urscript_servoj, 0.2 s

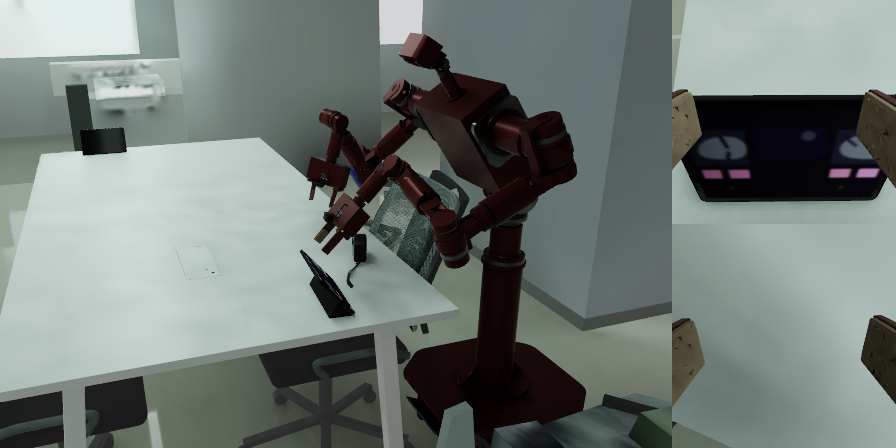R joints 158 -59 -88 -117 40 132 -26, 329 -416 123, 25 0 -97, 64 -75 17, 74. L joints -10 88 -8 -98 -23 96 -82, 503 110 178, 67 -5 -74, -8 -100 0, 74. Camera 1042 1675 839, -32 -88 -34, -94 34 0
servoj([2.7504, -1.0303, -1.5300, -2.0437, 0.6954, 2.3023, -0.4473]) # right
rq_move(0) # right
servoj([-0.1679, 1.5428, -0.1370, -1.7077, -0.4086, 1.6703, -1.4374]) # left
rq_move(0) # left

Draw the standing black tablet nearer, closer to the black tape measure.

servoj([-0.1701, 1.5418, -0.1363, -1.7034, -0.4087, 1.6707, -1.4368]) # left
